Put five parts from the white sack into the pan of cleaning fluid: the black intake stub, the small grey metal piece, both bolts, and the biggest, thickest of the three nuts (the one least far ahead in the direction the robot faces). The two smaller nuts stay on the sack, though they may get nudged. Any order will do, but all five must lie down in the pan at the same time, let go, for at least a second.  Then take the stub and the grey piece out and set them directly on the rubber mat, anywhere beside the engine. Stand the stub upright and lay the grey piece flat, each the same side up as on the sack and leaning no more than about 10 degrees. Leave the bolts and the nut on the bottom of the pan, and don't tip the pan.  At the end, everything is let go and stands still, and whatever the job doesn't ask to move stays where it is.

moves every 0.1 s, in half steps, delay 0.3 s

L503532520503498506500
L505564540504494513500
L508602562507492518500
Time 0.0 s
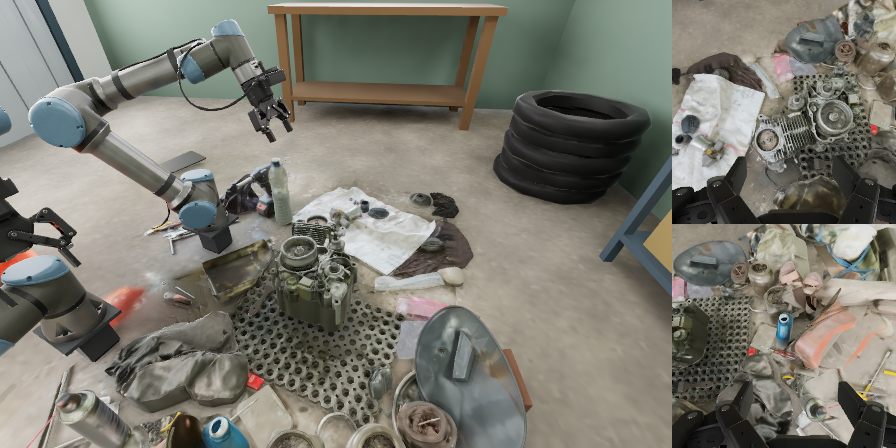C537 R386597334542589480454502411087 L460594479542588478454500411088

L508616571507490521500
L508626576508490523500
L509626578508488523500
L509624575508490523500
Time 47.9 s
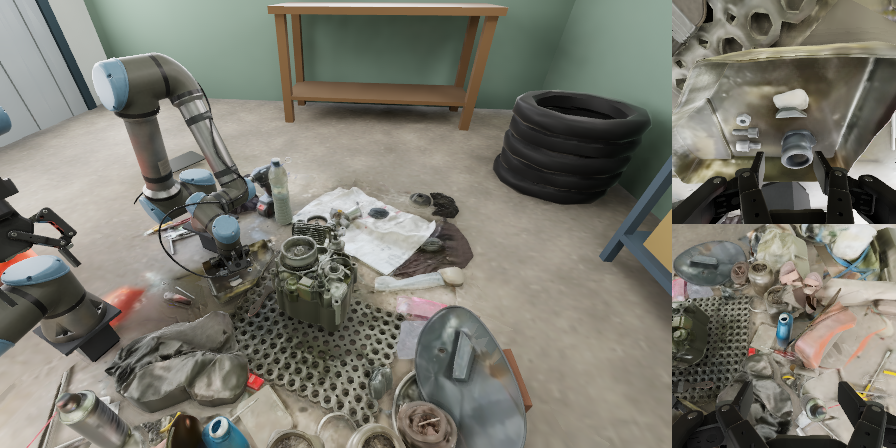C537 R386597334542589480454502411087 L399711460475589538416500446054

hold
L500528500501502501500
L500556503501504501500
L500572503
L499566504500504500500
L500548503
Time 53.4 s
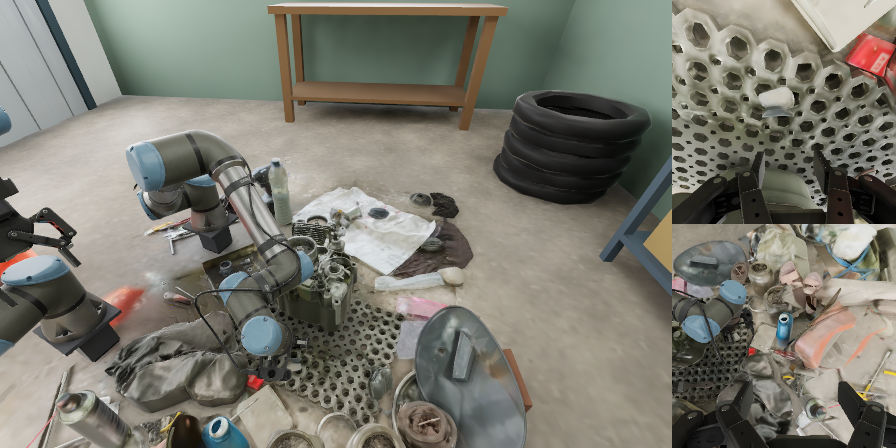C537 R386597334542589480454502411087 L463708379505589546400500509054

L367486567500478500500
L372492573500476500500
L382496588499476499500
L390498597499476499500
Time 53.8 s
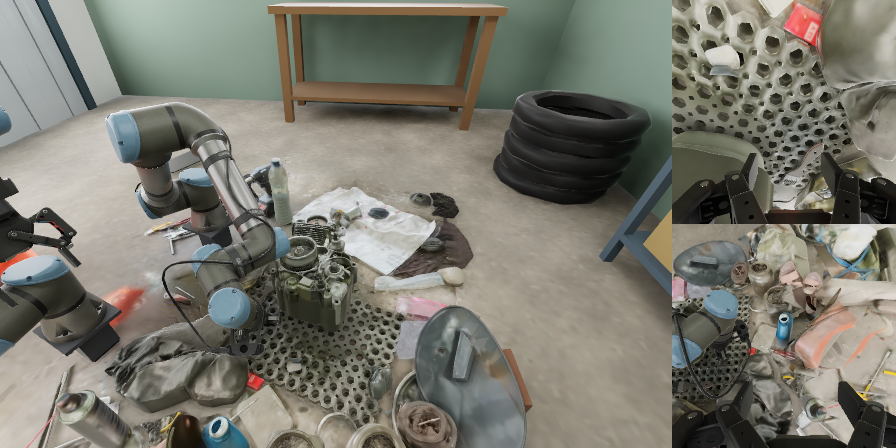C537 R386597334542589480454502411087 L442697389499588547400500497068

L404500611500478500500
L413504617499478501500
L428506627499478501500
L437506632499478499500
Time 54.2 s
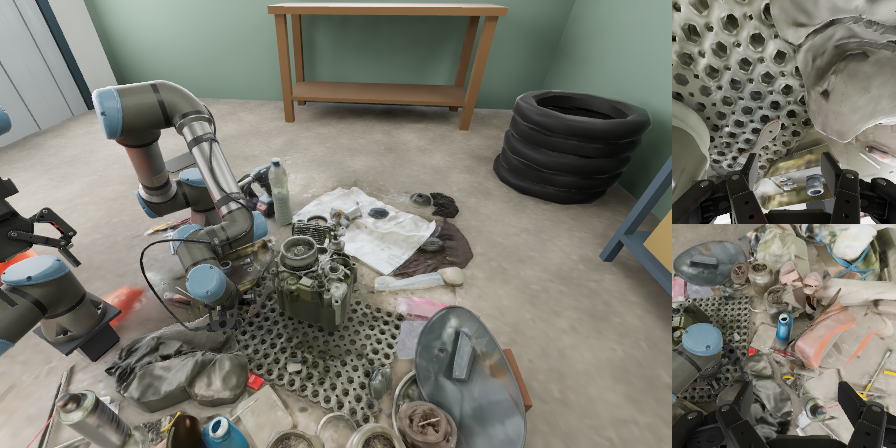C537 R386597334542589480454502411087 L420697405492589546402501482068

L442506635500478500500
L444506637500476500500
L445510635500476500500
L445512635500476500500
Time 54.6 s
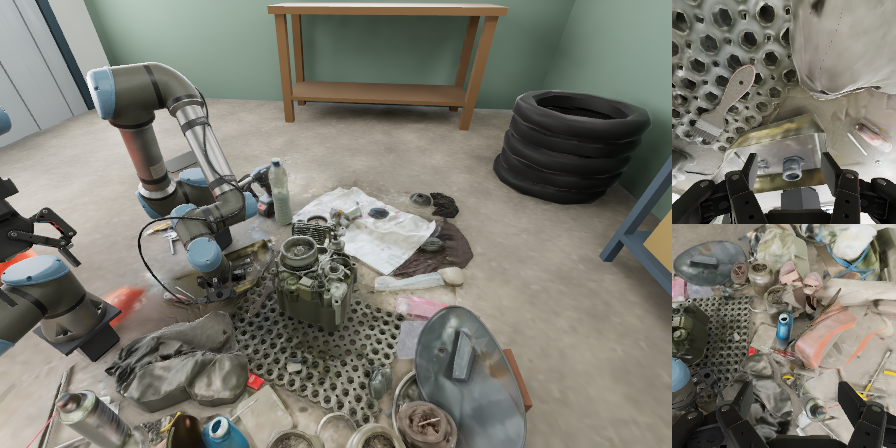C537 R386597334542589480454502411087 L407698429486589544405500469068

L447522628500478500500
L451530621500480500500
L465540585499484499500
L478546555499488499500
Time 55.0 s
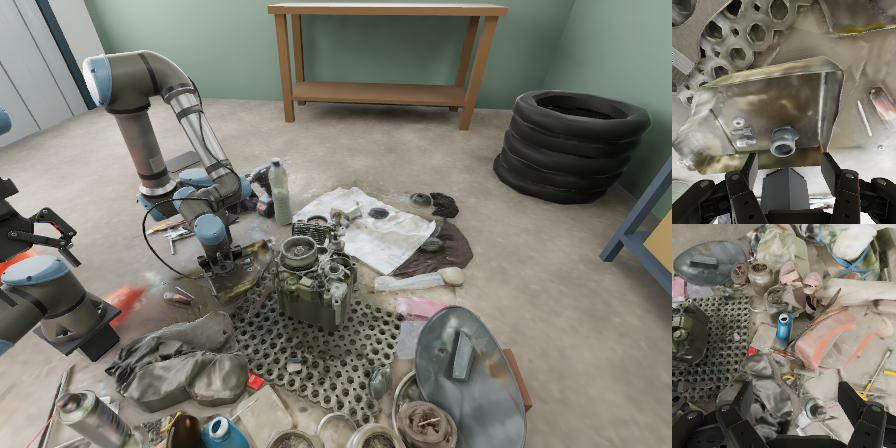C537 R386597334542589480454502411087 L396700453479589541411500455068

L493530521500494500500
L496514510
hold
hold
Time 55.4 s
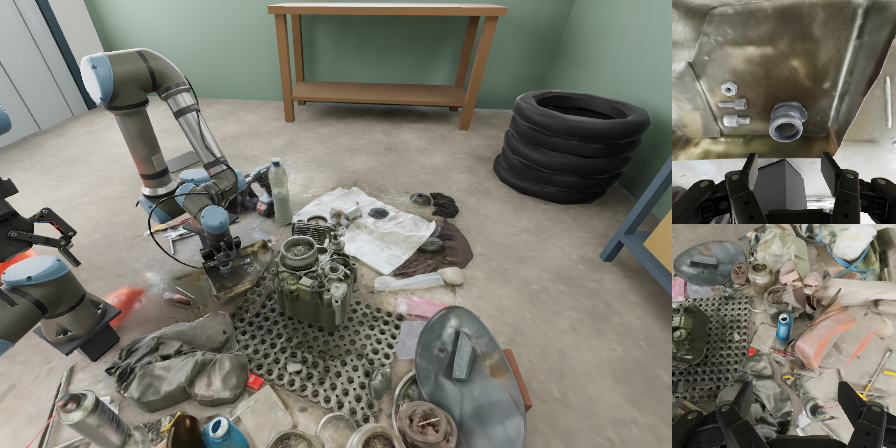C537 R386597334542589480454502411087 L391707468475589539416500446068

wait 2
L501528501
L501554504
L499572507
L497566506
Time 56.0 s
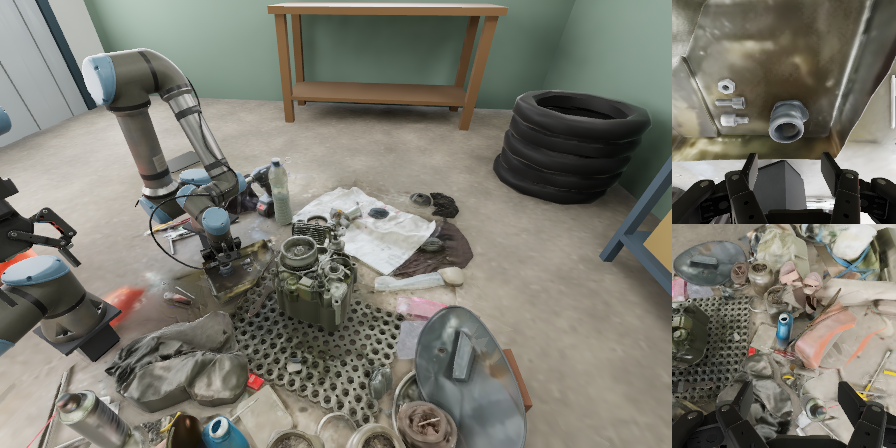C537 R386597334542589480454502411087 L390709468475589539416500446068

L497550503
L497534503
L499516501500500500460
L497508503500500500460
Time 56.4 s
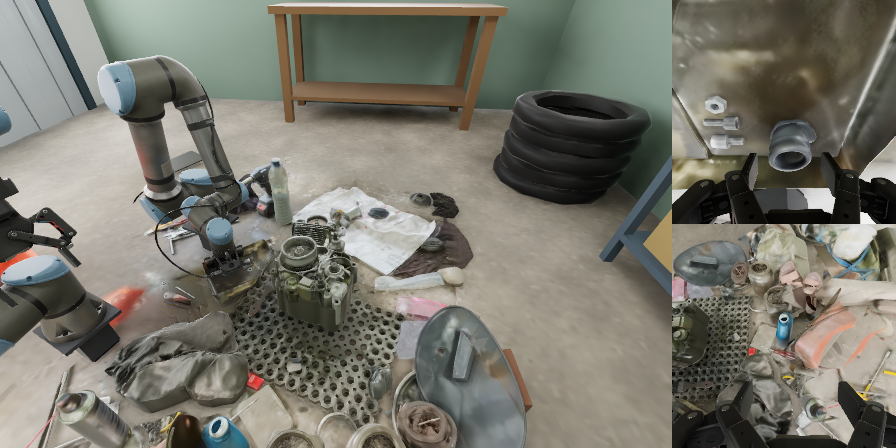C537 R386597334542589480454502411087 L391720469475589539416500446068

L499502501500500500460
L497500503500500500460
L499500501500500500460
L499500501500500500460
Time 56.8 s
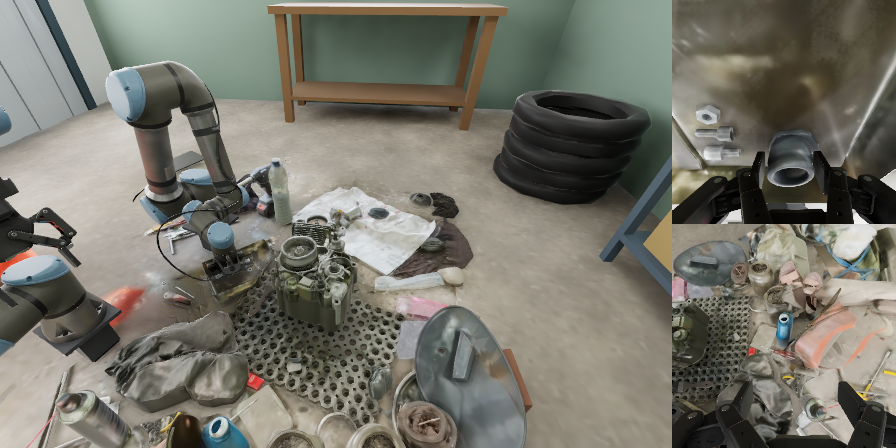C537 R386597334542589480454502411087 L391723469475589539416500446050

L499500501501500501460
hold
L499476501
L501452499
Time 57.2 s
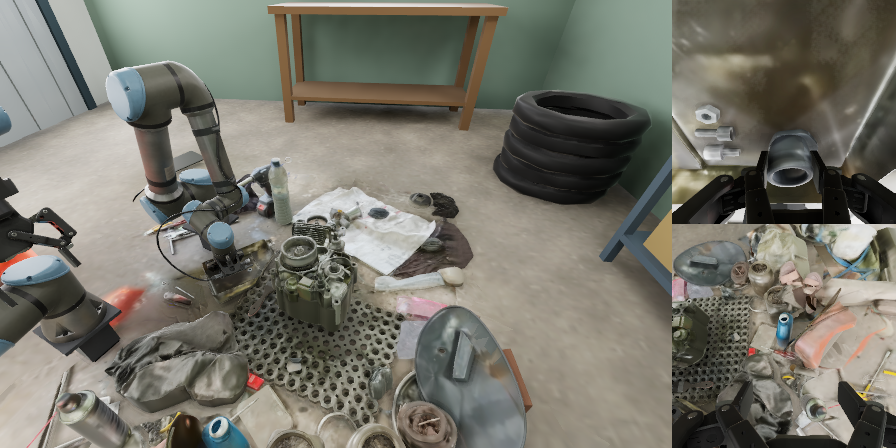C537 R386597334542589480454502411087 L391723469475589539416500446046

L507414487
L510394479
L522386445499504499490
L532392421499510499490
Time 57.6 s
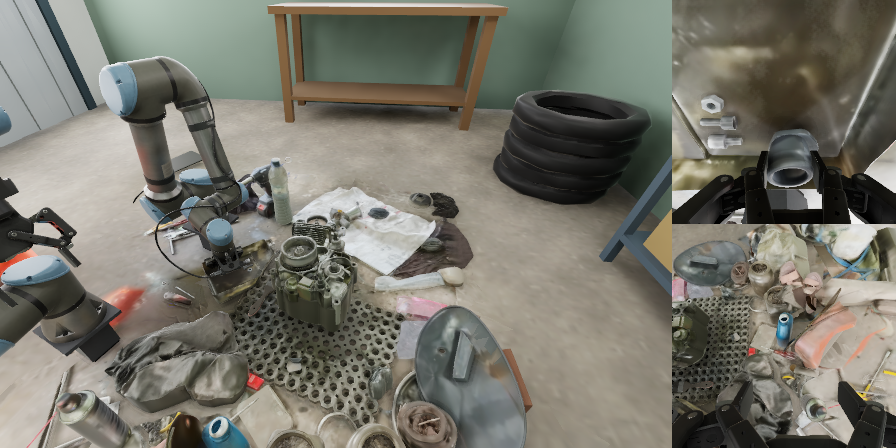C537 R386597334542589480454502411087 L390718469475588539416500446046

L546424387499518499490
L550452375500524500490
L555486362500528500490
L553496363500528500490
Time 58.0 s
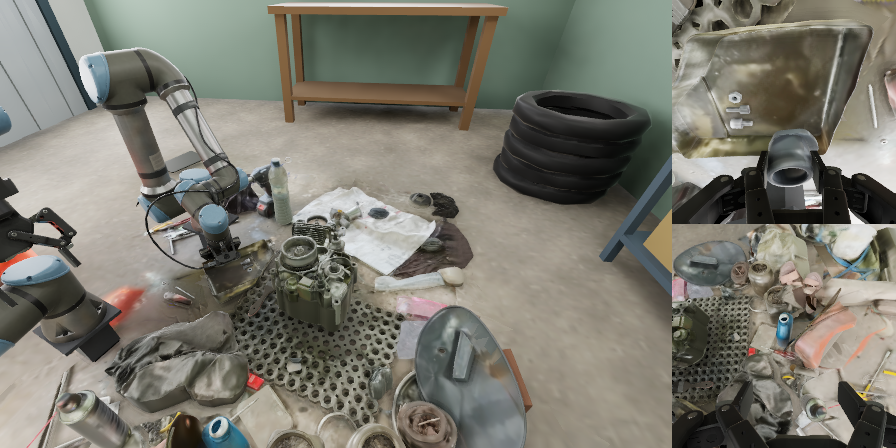C537 R386597334542589480454502411087 L395698459477589540414500449046

L555506365500528500490
L556504363501528501490
L559506366501528501490
L563504368500528500490
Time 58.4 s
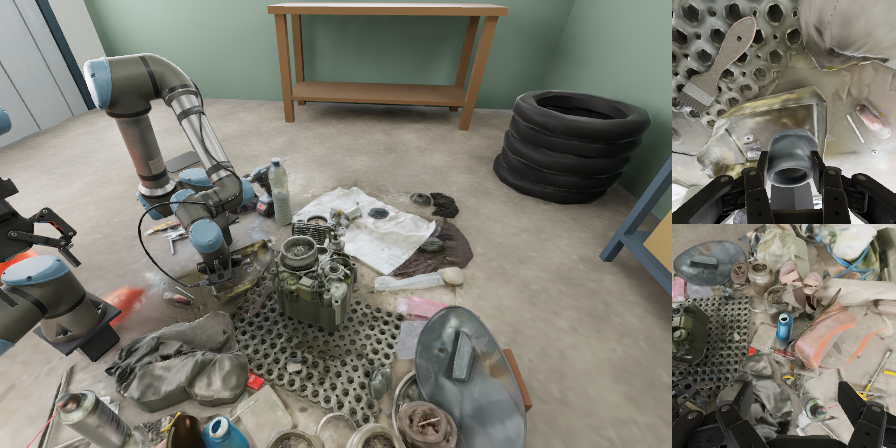C537 R386597334542589480454502411087 L405695434484589543406500465046

L575506373500528500490
L584508378500528500490
L600510393500528500490
L610510403500528500490
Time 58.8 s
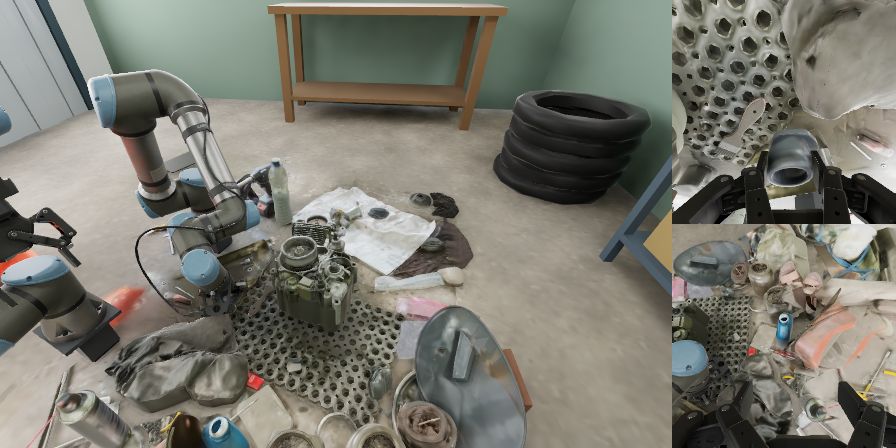C537 R386597334542589480454502411087 L416696410492589545402500482046

L619526422501528501490
L622542433501528501490
L592574460500518500490
L564592476500508500490
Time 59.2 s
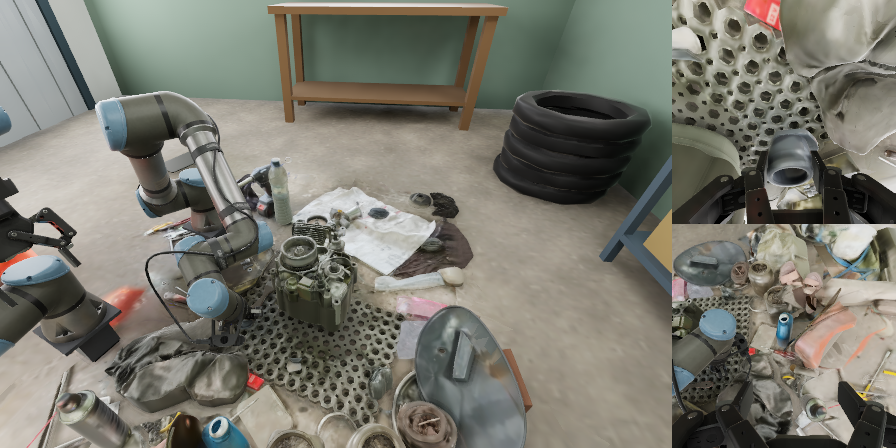C537 R386597334542589480454502411087 L435698390500589546400500500046

L527590496
L514572500
L501550504
L500540503
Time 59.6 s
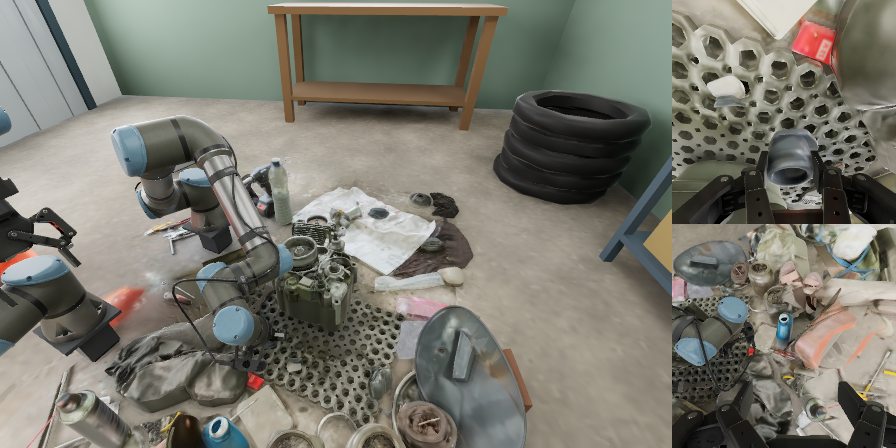C537 R386597334542589480454502411087 L450711383504589546400500510046

L500522503500500500517
L499510501500500500517
L499502501500500500517
L500500500501500499513
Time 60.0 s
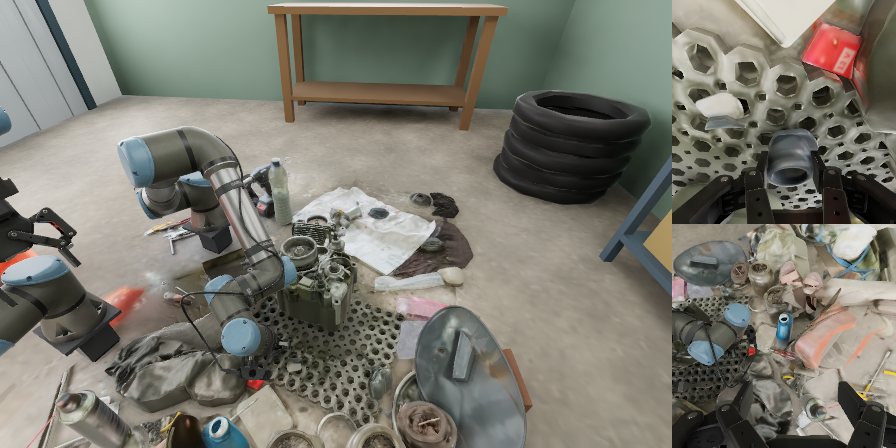C537 R386597334542589480454502411087 L451720383504589546400500510046

hold
hold
hold
hold
